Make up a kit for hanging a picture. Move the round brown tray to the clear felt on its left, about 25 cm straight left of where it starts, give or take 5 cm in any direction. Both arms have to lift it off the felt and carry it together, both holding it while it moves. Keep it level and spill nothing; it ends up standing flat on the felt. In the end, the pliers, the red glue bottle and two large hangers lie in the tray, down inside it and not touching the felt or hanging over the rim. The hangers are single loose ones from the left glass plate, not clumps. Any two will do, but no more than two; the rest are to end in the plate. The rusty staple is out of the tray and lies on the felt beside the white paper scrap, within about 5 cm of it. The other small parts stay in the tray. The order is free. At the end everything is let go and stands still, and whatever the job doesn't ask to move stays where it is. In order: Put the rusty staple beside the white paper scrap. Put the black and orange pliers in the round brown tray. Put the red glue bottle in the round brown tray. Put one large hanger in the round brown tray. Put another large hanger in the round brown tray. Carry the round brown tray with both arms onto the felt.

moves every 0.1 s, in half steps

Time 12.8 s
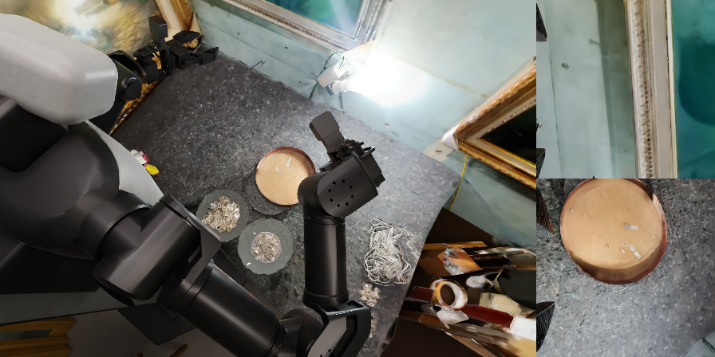C568 R539676329495593535583484554060e516632232 L451675453567524571573499431092e357675341

R520492502466456486500
R520492502468458487500
R521490505468460487500e534462557
R519490506470460487500e528476560
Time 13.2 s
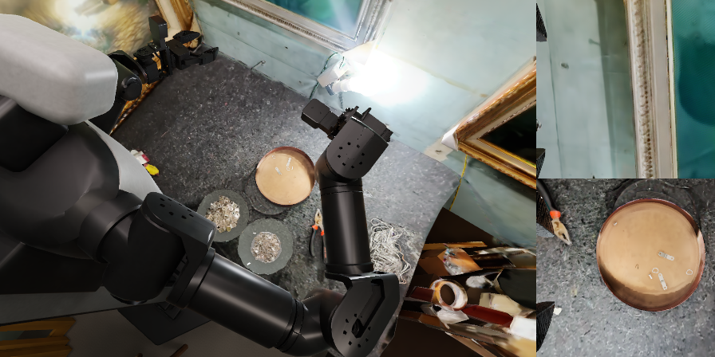C568 R542675329496599510560494580060e525622242 L451675453567524571573499431092e357675341

R517488506478468489500
R511492507483478494500
R505498503490490498500
R503500505e505488505
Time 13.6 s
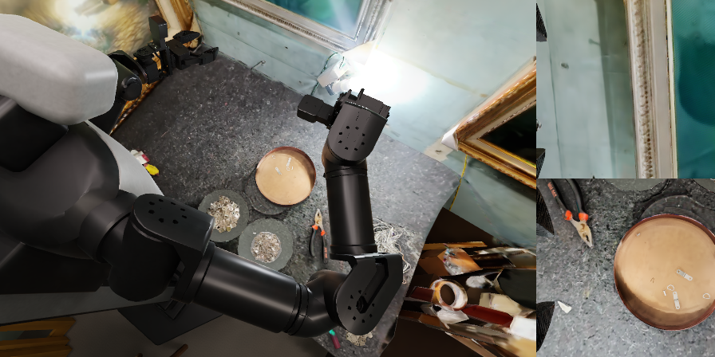C568 R544674330499600500549501587060e527621249 L451675453567524571573499431092e357675341

Re503486497
R504498499
hold
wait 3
R497506505502500500500e500500500
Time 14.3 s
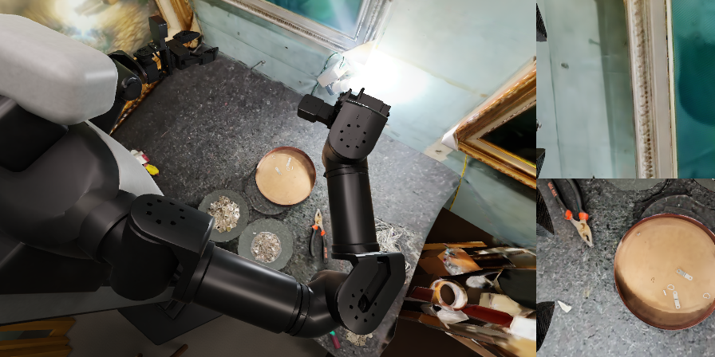C568 R545674330500600499549501587060e527620249 L451675453567524571573499431092e357675341

R483522521505500505500e501502506
R465542537506500510500e502506519
R451562553506502512500e503512531
R441578561507504514500e503514542
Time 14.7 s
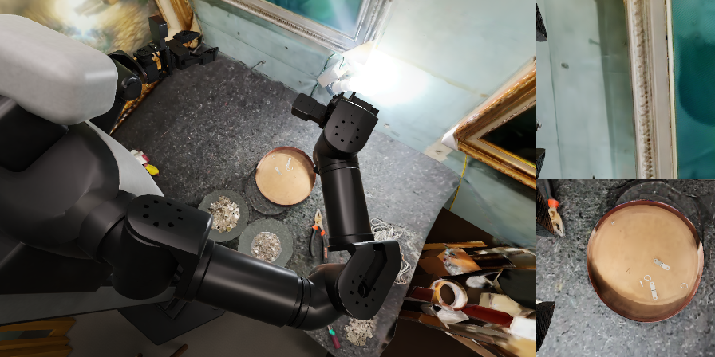C568 R537684339493600505551499586060e528621253 L451675453567524571573499431092e357675341

R435588561505506513500e502512548
R435594553502506511500e503510552
R439598542499506506500e502506556
R453598526494510501500e500502555
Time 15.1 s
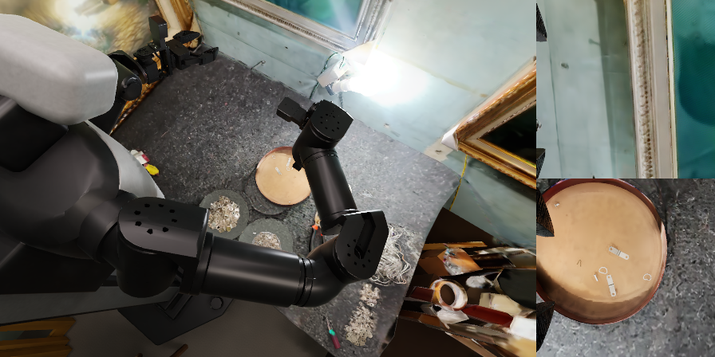C568 R527701349487599509556500583060e528623262 L451675453567524571573499431092e357675341

R467592511491510494500e500498555
R482584498490508490500e499494549
R497572487491506488500e499492543
R508556483491504486500e498490534
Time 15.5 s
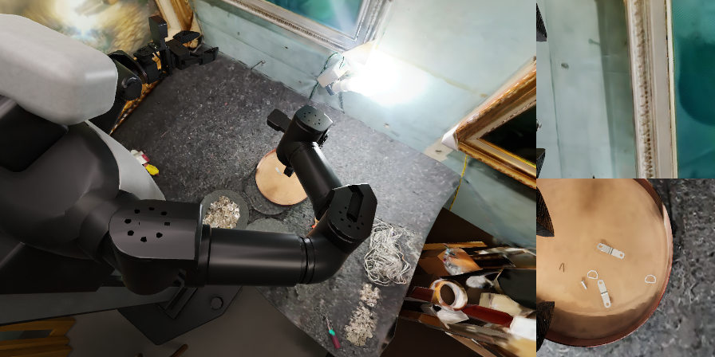C568 R523720349495600503562501578060e528622272 L451675453567524571573499431092e357675341

R510540482492504488500e498492528
R507524489495502493500e498494518
R503508495e500498508
hold
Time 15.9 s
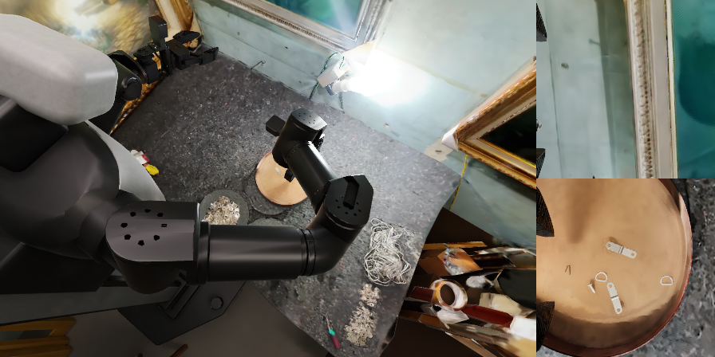C568 R524724347500600500563500577060e528621275 L451675453567524571573499431092e357675341

hold
hold
hold
R497516503500494500461
R497532503500490500461
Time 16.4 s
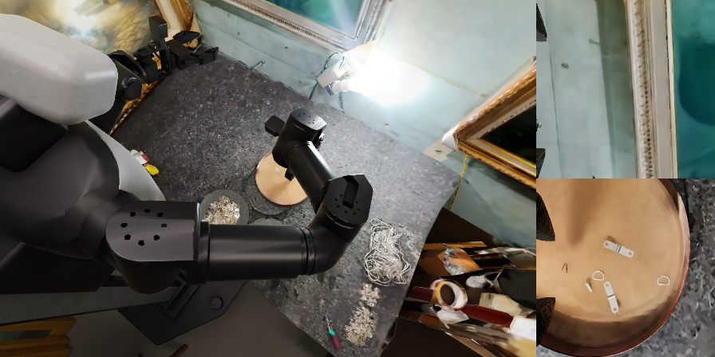C568 R524725348500600501561500579043e527622276 L451675453567524571573499431092e357675341

R496540499498490500469
R497538497498492500487
R498526500
R501518496
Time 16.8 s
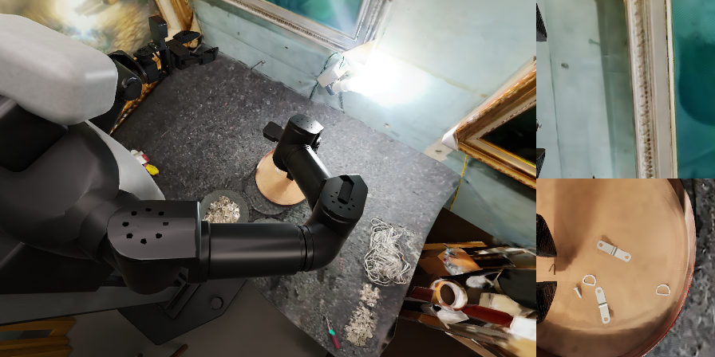C568 R523731348500600500557500582022e526624277 L451675453567524571573499431092e357675341

R500514498
R500512500
R500508500
R500504500
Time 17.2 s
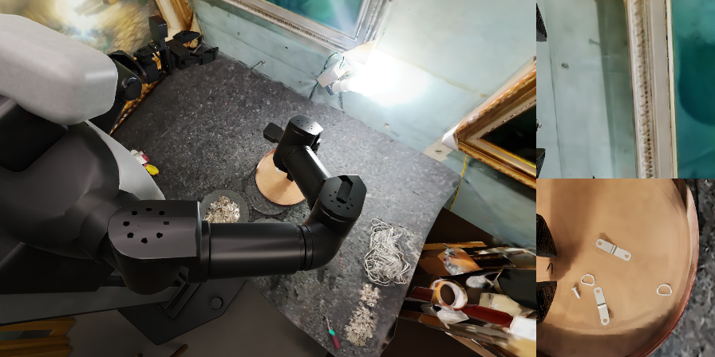C568 R524733348500600500558500582022e526625278 L451675453567524571573499431092e357675341

hold
hold
hold
hold
hold
R500502500
R500504500
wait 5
R500504498
R500504498
R498504498
R498504498
R498504498
R498504498
R498504498
R498504498
R498504498
R498504498
R498504498
R498504498
R498504498
R498504498
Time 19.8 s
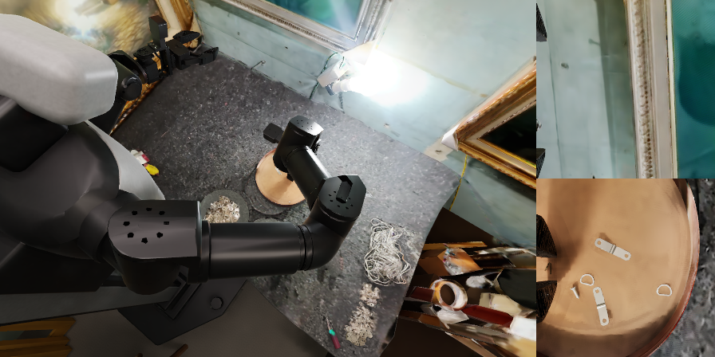C568 R524733348500600500557500582021e526625278 L451675453567524571573499431092e357675341

R498504498500500500485
R498504498500500500485
R497504495500500500490
R497504495
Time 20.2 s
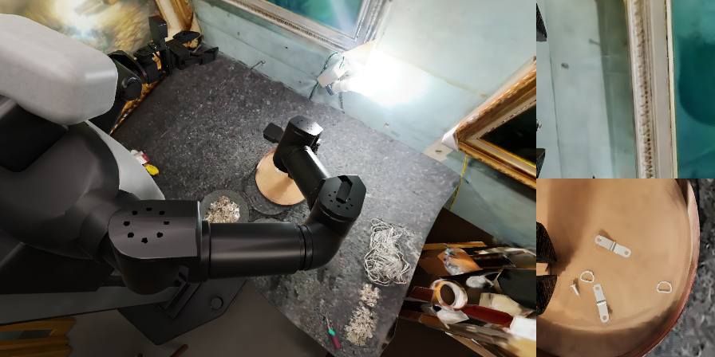C568 R524733349501600501557499582010e526625278 L451675453567524571573499431092e357675341

R497504495
R495504495
R495478495498500502504
R497452495
R505436503502500500490
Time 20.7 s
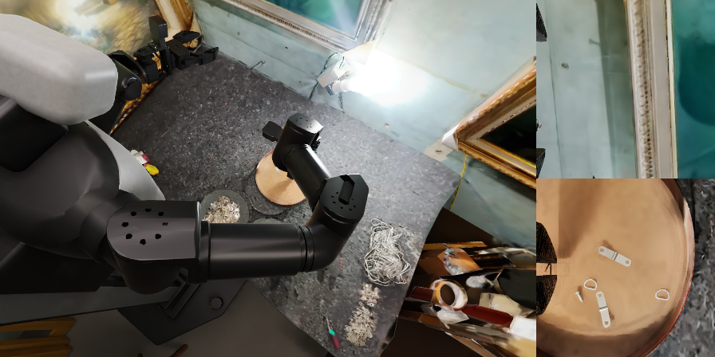C568 R523728347499600499557501582010e527623277 L451675453567524571573499431092e357675341

R507438506
R503462505502500498504
R503484507
R502494502
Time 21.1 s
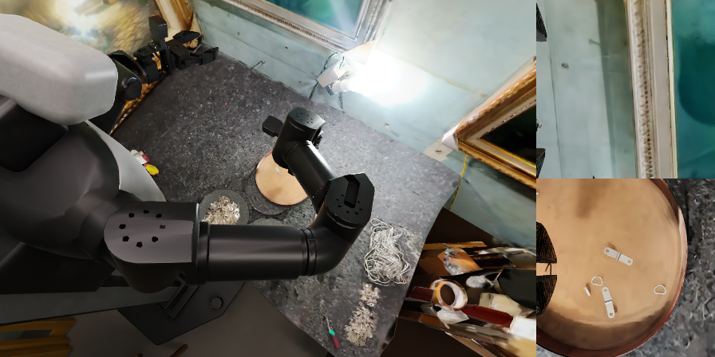C568 R523722348500600500557500582010e528620275 L451675453567524571573499431092e357675341

R503496503500502500490
R503496503
R503496503500500500504
R502496502
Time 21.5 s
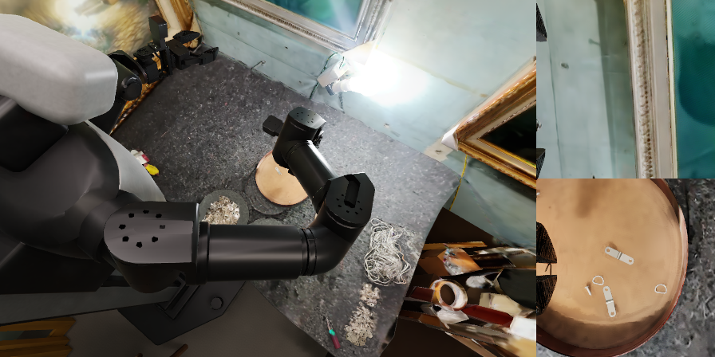C568 R523722348500600500557500582010e528620275 L451675453567524571573499431092e357675341

hold
R502498500500500500490
hold
R531500497500508500504
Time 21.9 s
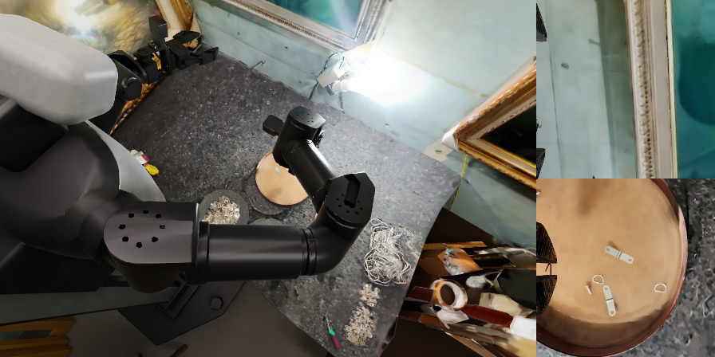C568 R524722348500600500558500582010e528619275 L451675453567524571573499431092e357675341

R563500494500516500500
R601500488500526498500
R620502486500530500500
R631502484500532500500
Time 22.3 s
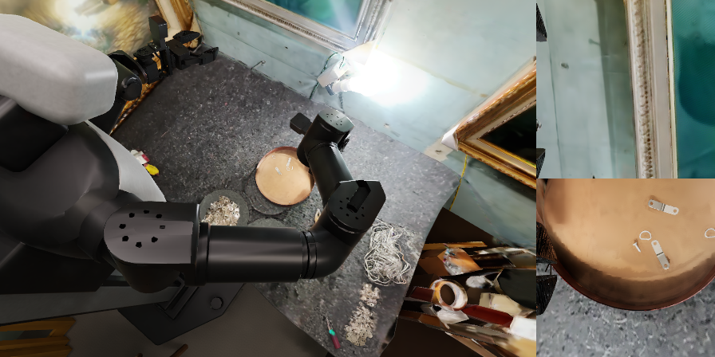C568 R541722347500600500569500573010e528619274 L451675453567524571573499431092e357675341

R633502485500532500500
R618516488500532500500
R609528488498534500500
R559546491498526500500
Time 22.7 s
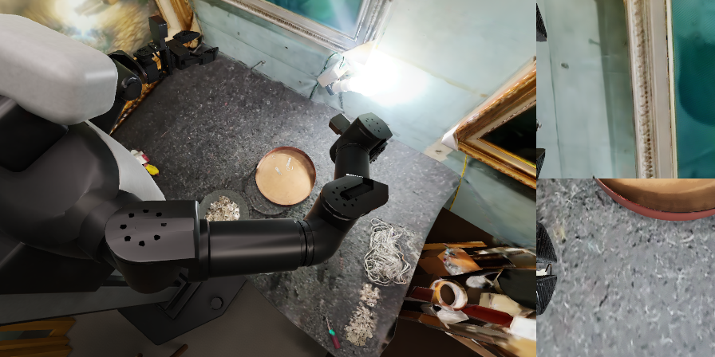C568 R568726344500600500585500553010e526622281 L451675453567524571573499431092e357675341

R519556496500518500500
R492548500500508502500
R494532499
R498516502
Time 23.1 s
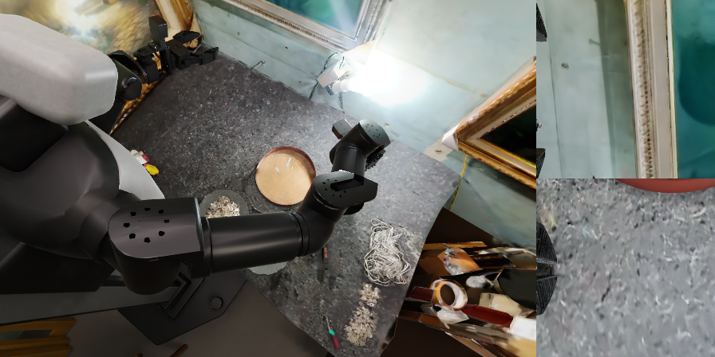C568 R569733344500600500588500548010e523626286 L451675453567524571573499431092e357675341

R498508500
hold
hold
hold
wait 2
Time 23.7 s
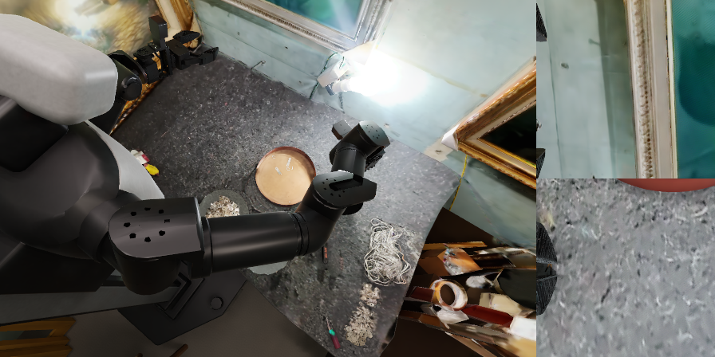C568 R569734343500600500588500548010e523627286 L451675453567524571573499431092e357675341

R498500502500500500521
R498498502500500500521
R496470499500500500516
R497440495500500500506
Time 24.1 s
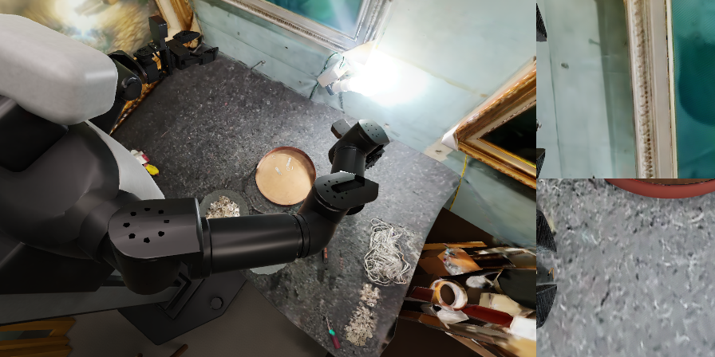C568 R568730343500600500588500548028e524625283 L451675453567524571573499431092e357675341

R482438461502514500500
R463454426500530500500
R444474401500538500500
R435484399502538500500
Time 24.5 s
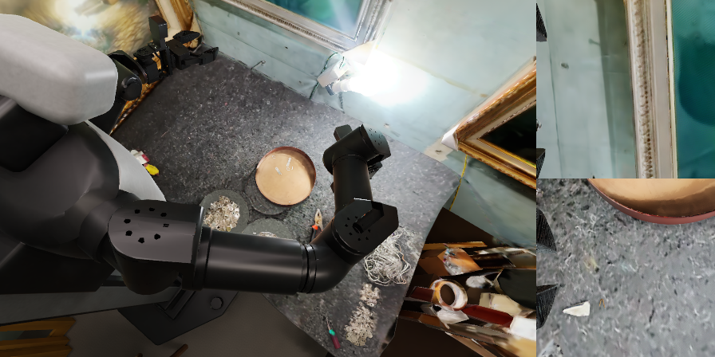C568 R560722328501600500597499526029e529619265 L451675453567524571573499431092e357675341

R433488388500540502500
R437486389500540502500
R438484394500540500500
R442486393500540500500
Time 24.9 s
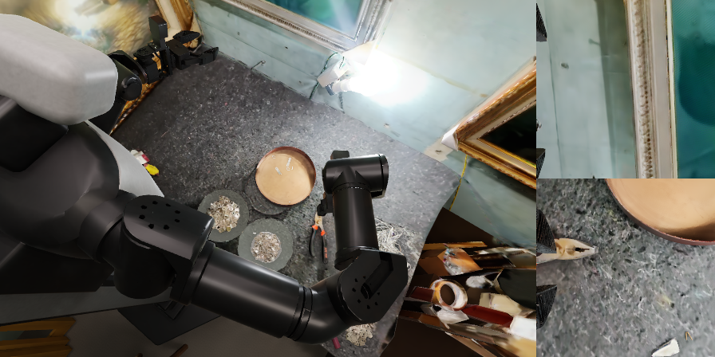C568 R547720306500600500600500496029e527617246 L451675453567524571573499431092e357675341

R454488412500530502500
R471492430498524500500
R485496466500512500500
R495500485
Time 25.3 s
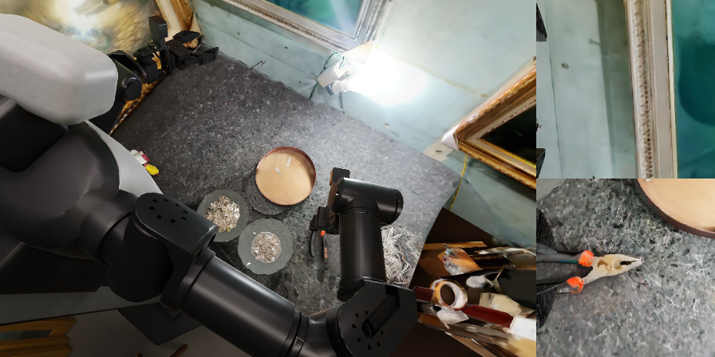C568 R541719295500600500598500481029e525612235 L451675453567524571573499431092e357675341

hold
hold
hold
R503526497500496500540
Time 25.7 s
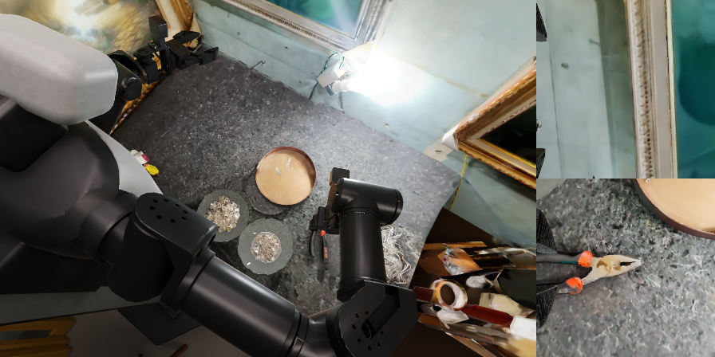C568 R542719295500600501598500482033e525612236 L451675453567524571573499431092e357675341

R505554497500492500540
R495566493498494502533
R493564494498498502516
R497550495498500500506
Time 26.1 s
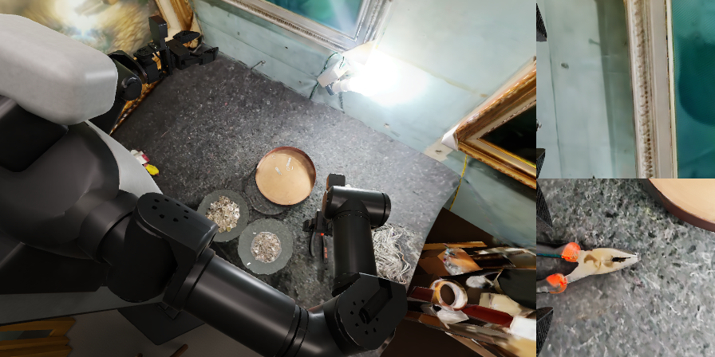C568 R542731295500600501599500485071e525617238 L451675453567524571573499431092e357675341

R495540495
R499520496
R499508496
hold
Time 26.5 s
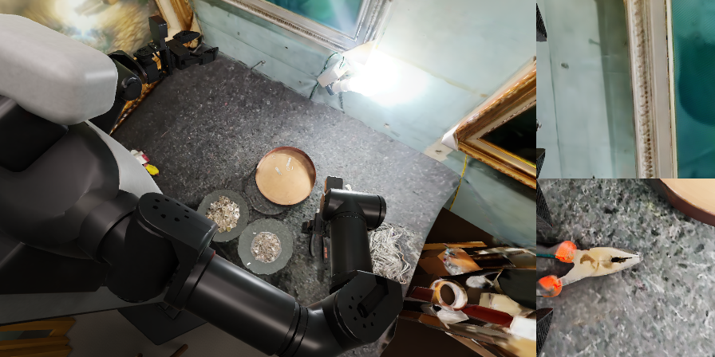C568 R542734294501600500599499485071e525619238 L451675453567524571573499431092e357675341

hold
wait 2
R498502500500500502460
R498500500500500502460
R500500500500500500460
